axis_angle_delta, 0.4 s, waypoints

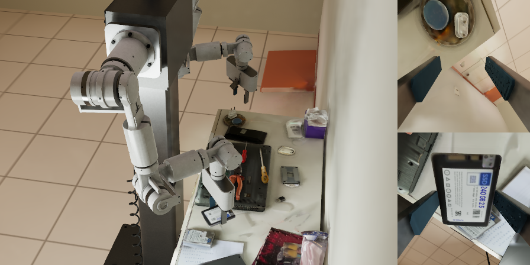R 234 -108 75, 0 10 -99, 65 -76 -8, 74. L 190 602 106, -3 25 -97, -81 56 16, 59. Base. Camera 506 -1558 1453, -19 79 -58, 97 23 0

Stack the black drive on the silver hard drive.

right position: -3.0 -4.6 -0.9; rotation: -0.09 0.07 -0.99 30.8; gripper: 3.3
left position: 0.0 0.0 0.0; rotation: 0.14 -0.96 -0.22 0.1; gripper: 6.0
base: 0.0 0.0 0.0
